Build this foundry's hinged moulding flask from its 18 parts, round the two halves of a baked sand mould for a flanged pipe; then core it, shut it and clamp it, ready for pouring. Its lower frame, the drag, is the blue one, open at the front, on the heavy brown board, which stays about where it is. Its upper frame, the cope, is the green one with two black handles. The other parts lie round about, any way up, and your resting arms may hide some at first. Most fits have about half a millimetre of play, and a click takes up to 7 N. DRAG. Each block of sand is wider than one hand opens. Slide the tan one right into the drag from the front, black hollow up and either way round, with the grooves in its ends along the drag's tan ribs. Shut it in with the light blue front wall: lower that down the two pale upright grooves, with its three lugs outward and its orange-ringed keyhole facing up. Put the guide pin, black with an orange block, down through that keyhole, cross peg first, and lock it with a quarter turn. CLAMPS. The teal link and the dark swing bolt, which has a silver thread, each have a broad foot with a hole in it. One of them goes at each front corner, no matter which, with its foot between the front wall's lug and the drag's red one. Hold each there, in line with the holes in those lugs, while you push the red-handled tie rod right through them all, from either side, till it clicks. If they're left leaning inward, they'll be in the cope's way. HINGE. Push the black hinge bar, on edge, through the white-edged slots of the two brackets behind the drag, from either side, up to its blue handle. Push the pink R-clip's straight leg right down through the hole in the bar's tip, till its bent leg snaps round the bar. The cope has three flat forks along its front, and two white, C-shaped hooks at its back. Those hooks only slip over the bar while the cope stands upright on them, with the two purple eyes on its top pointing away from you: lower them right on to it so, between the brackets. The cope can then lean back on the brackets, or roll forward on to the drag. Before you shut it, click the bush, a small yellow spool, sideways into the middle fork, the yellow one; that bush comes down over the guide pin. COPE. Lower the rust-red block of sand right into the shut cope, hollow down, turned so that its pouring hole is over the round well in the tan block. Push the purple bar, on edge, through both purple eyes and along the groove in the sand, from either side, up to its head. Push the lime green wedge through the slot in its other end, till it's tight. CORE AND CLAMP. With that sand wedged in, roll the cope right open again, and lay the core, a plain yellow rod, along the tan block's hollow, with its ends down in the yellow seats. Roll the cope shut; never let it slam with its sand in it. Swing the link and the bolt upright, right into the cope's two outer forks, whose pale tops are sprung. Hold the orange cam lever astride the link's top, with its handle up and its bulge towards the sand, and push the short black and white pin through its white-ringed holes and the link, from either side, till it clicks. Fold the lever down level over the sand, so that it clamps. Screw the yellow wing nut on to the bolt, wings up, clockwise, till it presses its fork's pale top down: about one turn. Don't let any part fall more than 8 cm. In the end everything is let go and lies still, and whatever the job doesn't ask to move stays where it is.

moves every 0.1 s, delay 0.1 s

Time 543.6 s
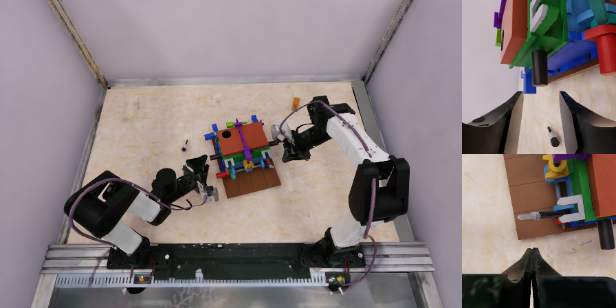C560 R530707357429570495493500600000 L470719363575516564510593465039

R488508483502492499500
R489506485503493499500
R489505485503493499500
R491505487502494499500
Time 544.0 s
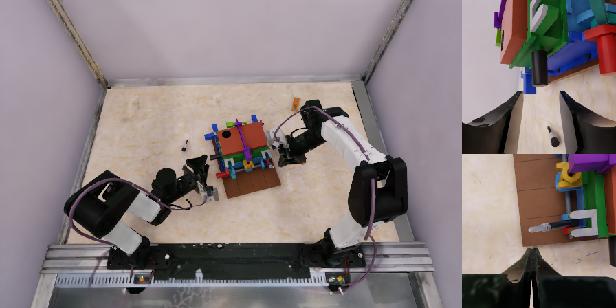C560 R527710354430571490486500599000 L470719363575516564510593465039

R493504488502495499500
R494504489502495500500
R493505488502495500500
R492505487502495499500
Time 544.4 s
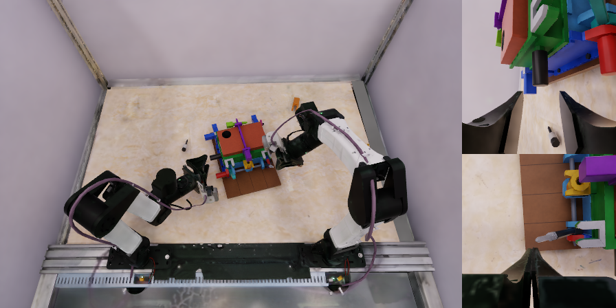C560 R525711351431572488482500598000 L470719363575516564510593465039

R492505487502494499500
R493503489502495500500
R496503491501497500500
R498502492
